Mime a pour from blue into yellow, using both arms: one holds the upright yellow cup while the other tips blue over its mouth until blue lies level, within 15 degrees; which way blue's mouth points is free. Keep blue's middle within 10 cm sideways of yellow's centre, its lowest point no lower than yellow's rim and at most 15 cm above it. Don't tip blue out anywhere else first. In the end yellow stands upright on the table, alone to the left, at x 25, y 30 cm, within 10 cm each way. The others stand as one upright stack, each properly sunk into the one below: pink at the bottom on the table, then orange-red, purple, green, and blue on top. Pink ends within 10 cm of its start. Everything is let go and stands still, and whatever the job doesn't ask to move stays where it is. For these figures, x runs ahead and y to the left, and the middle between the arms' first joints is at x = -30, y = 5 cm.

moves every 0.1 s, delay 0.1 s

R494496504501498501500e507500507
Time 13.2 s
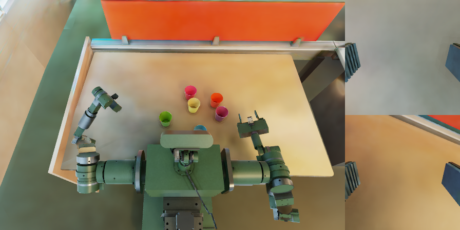C562 R611776398503534594594468509086e638793263 L409779415502595531572520434086e367771354

R478487514503492504500e525498525
R461475521504484507500e545493545
R454470521503480508500e560483558
R458471518501480507500e566470562
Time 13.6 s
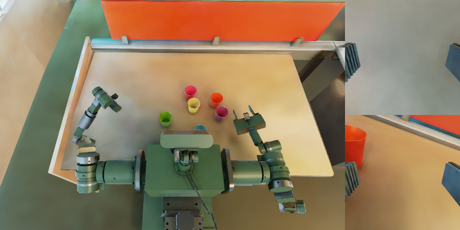C562 R596767404480528594594477527086e651788276 L409779415502595531572520434086e367771354

R471478512498483505500e563459555
R486484508496487503500e556454544
R497490505495493502500e541459529
R503495503496497501500e524473517
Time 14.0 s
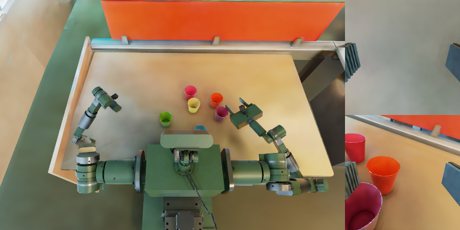C562 R587759407459530586587486546086e672775294 L409779415502595531572520434086e367771354

R503499502e509489506
R502501501
R502502501
R502502501
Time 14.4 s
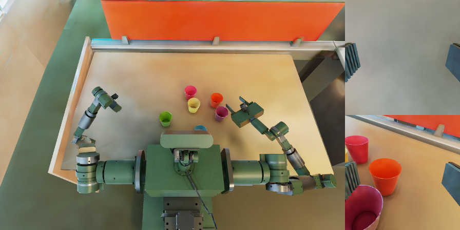C562 R587758408458531585587487548086e677770297 L409779415502595531572520434086e367771354

R501502501
hold
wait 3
R499502502498500500500e499501505
R496508509495499500500e496504517
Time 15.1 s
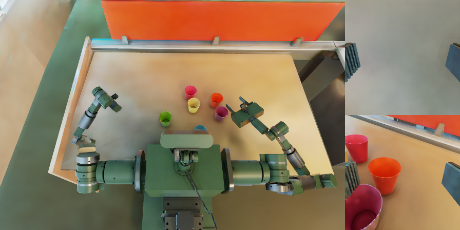C562 R587759408458532585587487548086e677770299 L409779415502595531572520434086e367771354

R490513517491498500500e492506532
R484516521488497500500e488506546
R479514522487495499500e486502554
R475511521486493497500e484497560
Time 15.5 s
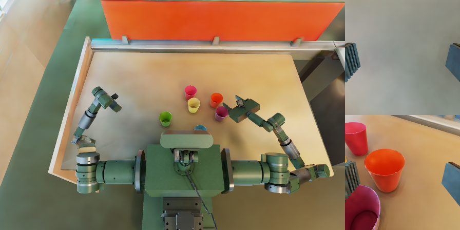C562 R582767416455547576585495553086e673771316 L409779415502595531572520434086e367771354

R475505517487492496500e484491560
R478500513489492495500e486486553
R483498509492493495500e489486541
R490497505495496497500e493490525
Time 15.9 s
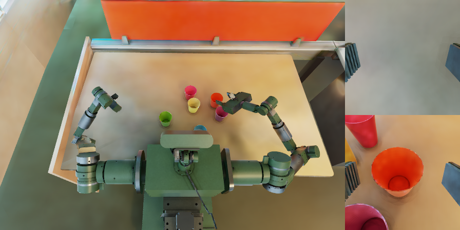C562 R573769421451561562579500562086e668769335 L409779415502595531572520434086e367771354

R496497502e497496510
hold
hold
hold
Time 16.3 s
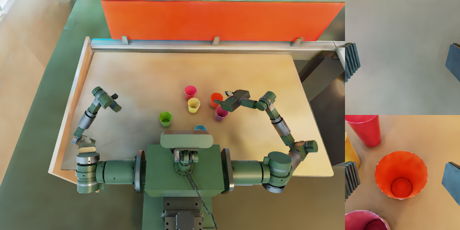C562 R572769422451564559577500564086e666767340 L409779415502595531572520434086e367771354

hold
R499505501
R499510501
R499512501
R499512501
R498511503
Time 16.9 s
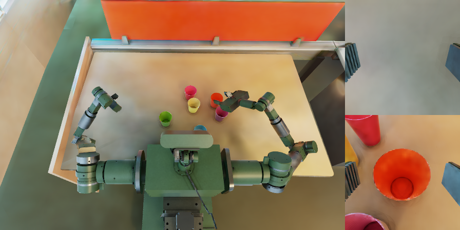C562 R571772423451564559577500564086e666768339 L409779415502595531572520434086e367771354

R497511504
R496509505
R495508506
R494509506
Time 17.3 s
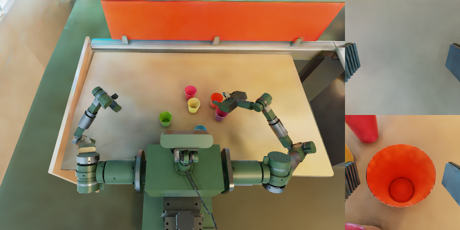C562 R570776425451564559577500564086e665769339 L409779415502595531572520434086e367771354

R495509506
R494508506
R494509506
R497505503501500500479
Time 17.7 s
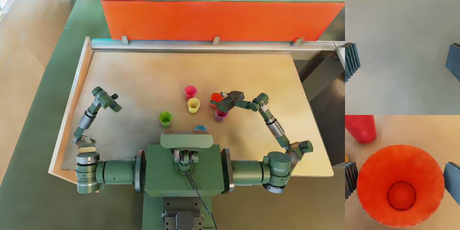C562 R567780428451564559577500564086e662771340 L409779415502595531572520434086e367771354

R500501501500500500479
R500500500500500500489
R499500500500500500489
R500500500500500500489
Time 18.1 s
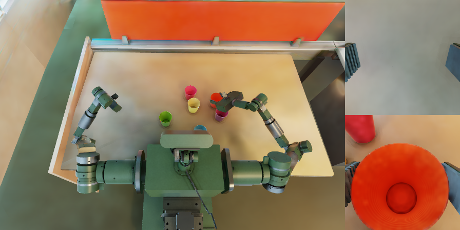C562 R567781428451564559577500564077e662771340 L409779415502595531572520434086e367771354

R500483500
R500468500
R500460501
R500457501
R500459501
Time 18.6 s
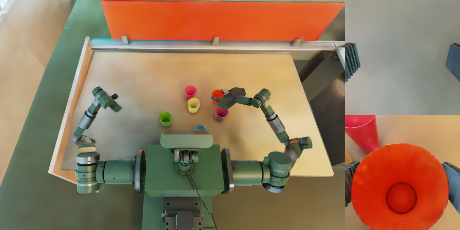C562 R567769428451565559577500564077e661767346 L409779415502595531572520434086e367771354

R500460501
R500478500
R499494500e494503503
Re494505500
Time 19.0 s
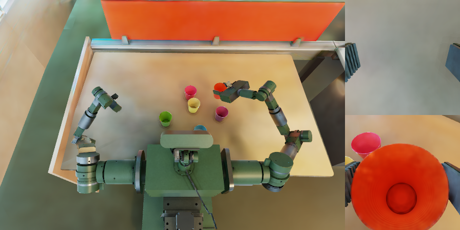C562 R567755428451564560577500564077e660761354 L409779415502595531572520434086e367771354

hold
hold
hold
R492500505500498500490e493501506
R469499516500492501490e476502519
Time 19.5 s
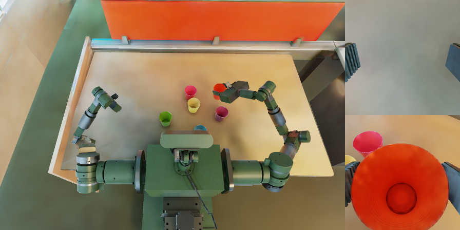C562 R566756428450564558576500565077e654763357 L409779415502595531572520434086e367771354

R443499525499486501490e456501533
R424500527499482501490e442498541
R415500523500481501490e438495539
R427502516500484500490e445493530
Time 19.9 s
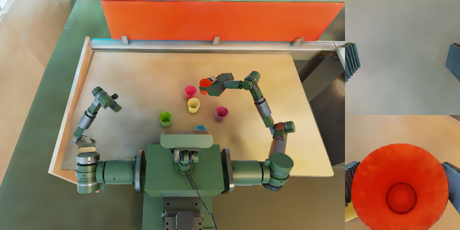C562 R542757438439564547561501579077e640763367 L409779415502595531572520434086e367771354

R451501507501489499490e463494518
R479499500501496500490e485498507
R496498499
hold
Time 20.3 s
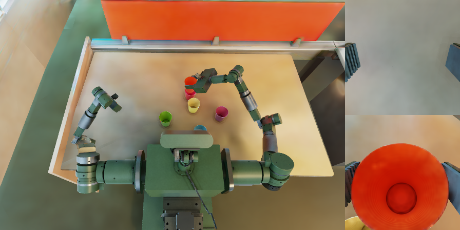C562 R524757441433564538550500587077e626761375 L409779415502595531572520434086e367771354

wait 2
R500506500
R500512500
R500514500e490516492
R500514500e487517491
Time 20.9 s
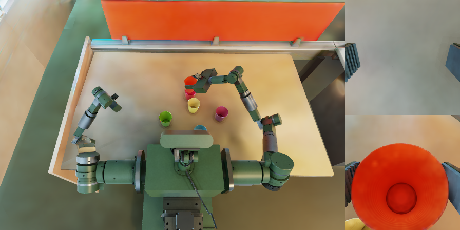C562 R525759442434563540551499586077e626763373 L409779415502595531572520434086e367771354

R499514499
R499514499
R500513500
R500514500e492513491
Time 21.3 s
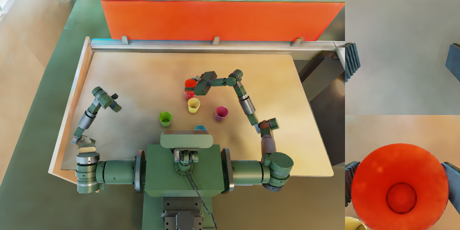C562 R524765441433563539550500586077e624769370 L409779415502595531572520434086e367771354

R500515500e490514491
R499514499
R500513499
R500513500
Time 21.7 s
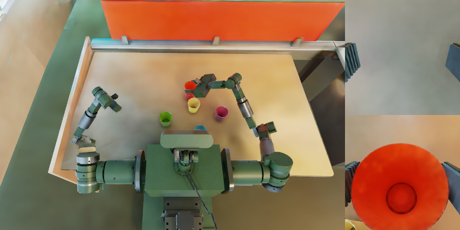C562 R524771441433563539551500586077e622773366 L409779415502595531572520434086e367771354

R500511500
R500508500e494507495
R500504500500499500514e493505497
R500501499499500500510
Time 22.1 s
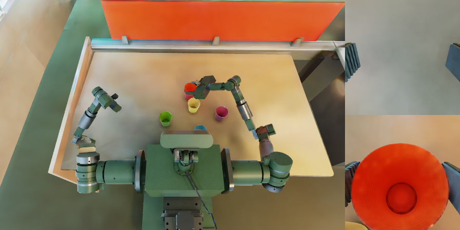C562 R525774442433563539550499586082e621775364 L409779415502595531572520434086e367771354

hold
hold
hold
hold
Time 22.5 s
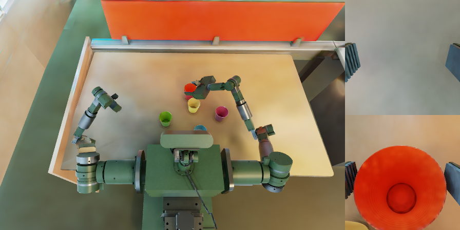C562 R525775442433564539550500586087e622775365 L409779415502595531572520434086e367771354

R511480494
R522460487
R514474492
R504494499
hold
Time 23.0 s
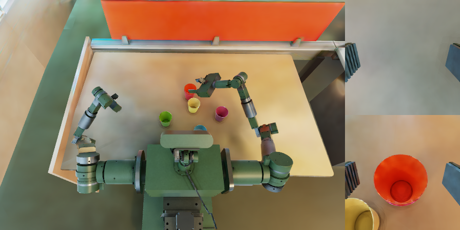C562 R530764438433563539550500586087e624772366 L409779415502595531572520434086e367771354

hold
hold
R507502498e506502496
R525507490500498501500e524506485
R547514479500497502500e545510470
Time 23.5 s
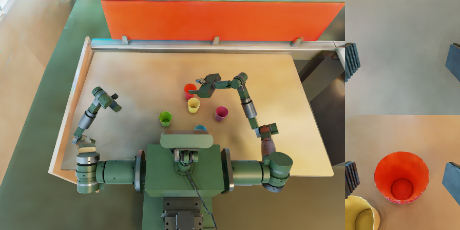C562 R534765436432563538549500587087e630773362 L409779415502595531572520434086e367771354

R563517468500496501500e560509457
R570517456500495500500e567504446
R571514447500494500500e570497438
R563509445499494499500e564489438
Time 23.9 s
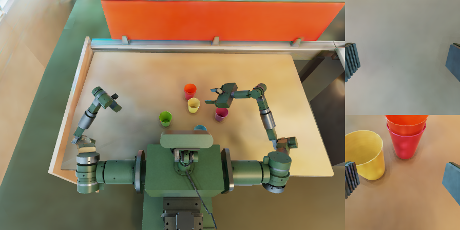C562 R558771421429562533543500590087e651775346 L409779415502595531572520434086e367771354

R553506446499495498500e554483443
R537502456500495498500e540483455
R521501473500497499500e524487473
R509500490e509495489
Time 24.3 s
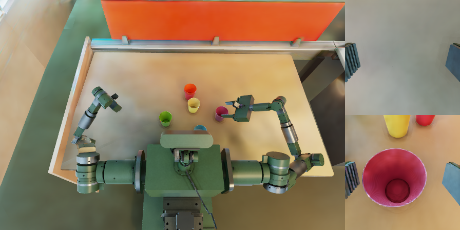C562 R578773400428564528535499594087e672770324 L409779415502595531572520434086e367771354

R502501498
hold
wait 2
R498504500
R495509500
